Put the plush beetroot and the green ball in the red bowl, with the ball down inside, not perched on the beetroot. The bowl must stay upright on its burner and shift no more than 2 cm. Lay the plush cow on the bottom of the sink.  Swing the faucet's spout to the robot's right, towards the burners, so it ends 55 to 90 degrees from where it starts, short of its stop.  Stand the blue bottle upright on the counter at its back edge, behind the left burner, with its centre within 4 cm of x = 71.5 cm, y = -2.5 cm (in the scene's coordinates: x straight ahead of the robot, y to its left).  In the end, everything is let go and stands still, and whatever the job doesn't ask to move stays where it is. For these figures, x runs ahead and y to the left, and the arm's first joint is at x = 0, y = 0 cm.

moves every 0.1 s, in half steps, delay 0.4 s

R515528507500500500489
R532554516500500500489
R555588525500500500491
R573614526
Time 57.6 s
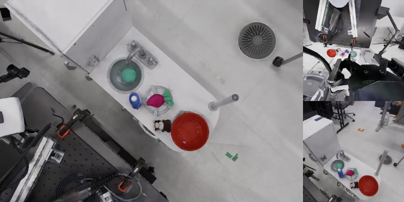C586 R417675247500600501416500554087e382567141

R587632529
R592640531
R597646533497494503500
R599650538497488503500
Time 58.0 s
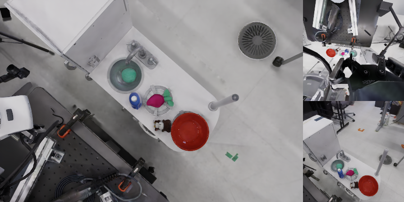C586 R423685251501600502416500555076e387564151

R600652542500474503500
R601654546503460503500
R603658545506450503500
R604660543507446504500
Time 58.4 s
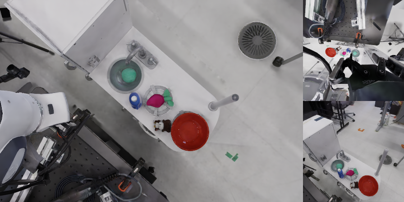C586 R435702253502600501415501553076e399562170

R604662541507444504500
R604664541508442503500
R604666541508442503500
R603666539508442503500
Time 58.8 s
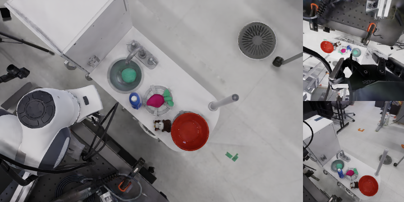C586 R451726258501600504405500531076e423570193

R597666536508444503500
R593664535511444503500
R580658533511448503500
R569652533511450503500
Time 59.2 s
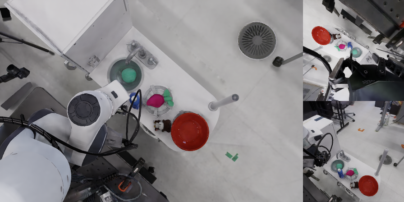C586 R464748262498600507400498503076e443587205

R548632534510458504500
R531612534508464503500
R518574530507476501500
R511540523506486500500
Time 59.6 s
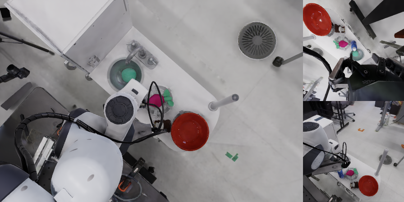C586 R475769264494599509403496477076e458606210

R507514518506492500500
R507500513503494500500
R506496509
R504496504
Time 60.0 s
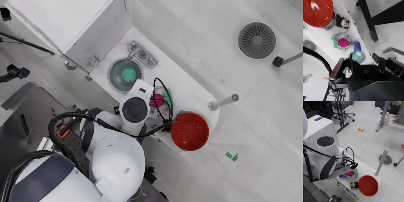C586 R477781266492599510406495467076e465618210

hold
hold
R499502496
R497502497
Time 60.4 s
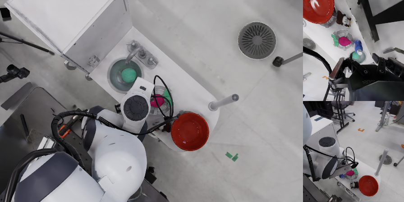C586 R478781268492599512406496466076e465620211

R497502497
hold
hold
hold
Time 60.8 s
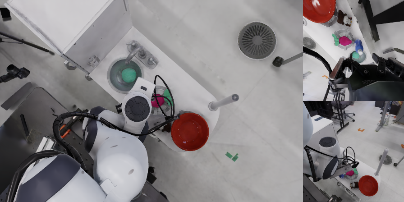C586 R479781268492599512406496465076e466620210

hold
hold
R500530506501500499500
R501558510503498497500
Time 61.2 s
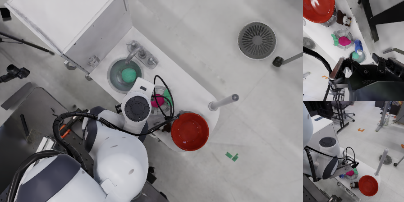C586 R478781267491599512407496465076e466621210

R498582513
R500596517
R501590518503498494500
R505580520504498493500
R507564518504498493500
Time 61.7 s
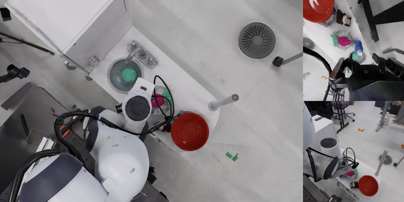C586 R477787268490599511407495464076e466626211

R510552516504498493500
R511542514504498493500
R511534511504500493500
R510530510504500493500
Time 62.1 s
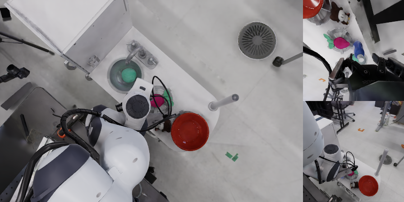C586 R476798269490599510407494464076e467635213

R508526509504500493500
R507518507504500493500
R508512506503500494500
R507508504503500494500
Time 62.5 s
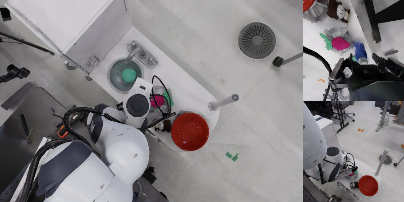C586 R476802270490599511407494464076e466640214

R507506504503500494500
R506504503503500494500
R506504503503500494500
R504504501
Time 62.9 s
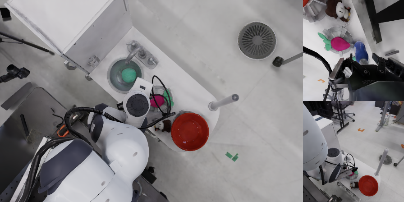C586 R477803270490599511407495464076e466642215

R501504501
hold
hold
hold
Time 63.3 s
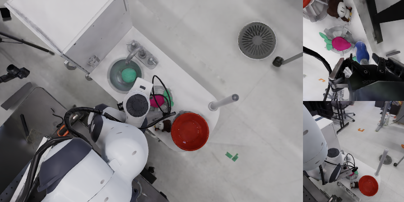C586 R477804271492599512407497463076e466642215

hold
hold
hold
hold
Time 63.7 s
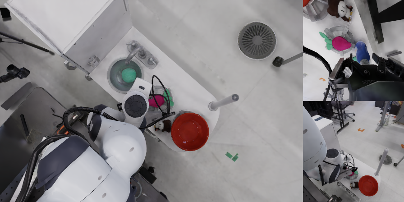C586 R477804271493599512407498463076e465642216

R500498500500500500460
R500498500500500500460
R500498500500500500460
R500498500500500500460
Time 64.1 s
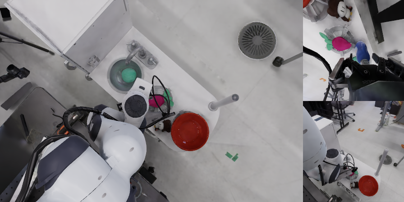C586 R477804271493599512407498464076e465642216

R500498500500500500460
R500498500500498500460
R500466500500500500460
R500434500500502500460
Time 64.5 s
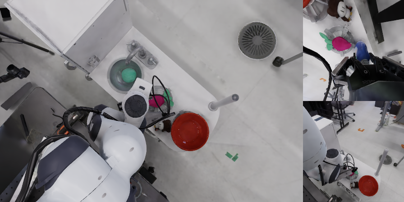C586 R477804271493599512407498464044e465642216

R499396501500522500460
R497364503499542501490
R504350510499556501490
R515344519497562500490
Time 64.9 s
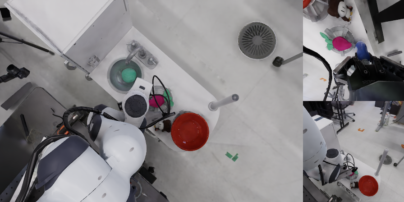C586 R478802272494599513406499465044e464638217

R538368524496564501490
R556394526494564503490
R578432525491564503490
R596460526491564503490
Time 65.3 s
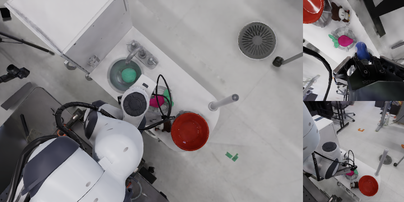C586 R482784277498599517400499492043e462627217

R617492534491546503490
R633512544494526503490
R633538544496510504490
R631558539496504504490
